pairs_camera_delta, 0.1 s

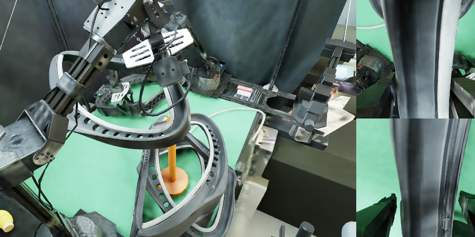R -220 -43 1039, 18 77 61, 9 -63 77, 59. L -29 -108 565, 16 46 88, -93 38 -3, 46. Camera 723, 1 -73 -68

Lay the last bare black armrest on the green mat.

R: position x=+5 y=+7 z=+1 rotation rx=+0.1 ry=-0.3 rz=-1.1 grip=+1 | L: position x=+33 y=+17 z=-9 rotation rx=+0.9 ry=+4.1 rz=+6.6 grip=-45
